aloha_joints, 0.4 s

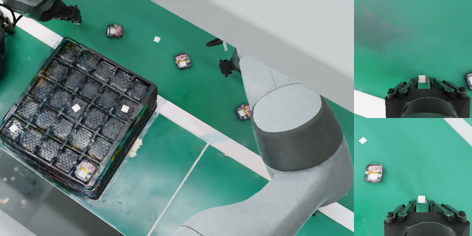R joints 18 76 -107 47 93 -23 -21, 643 -73 10, 22 28 -94, 81 -58 1, 22. L joints 155 48 -66 -75 -147 5 -23, 539 359 10, 36 7 -93, 32 -95 6, 22. Camera 165 -222 973, 28 18 -94, 55 -84 0
[2.699, 0.842, -1.158, -1.306, -2.560, 0.095, -0.393, 0.25, 0.317, 1.322, -1.861, 0.826, 1.627, -0.399, -0.359, 0.25]

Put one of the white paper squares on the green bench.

[2.702, 0.844, -1.157, -1.304, -2.561, 0.097, -0.394, 0.26, 0.309, 1.327, -1.862, 0.786, 1.625, -0.396, -0.405, 0.25]
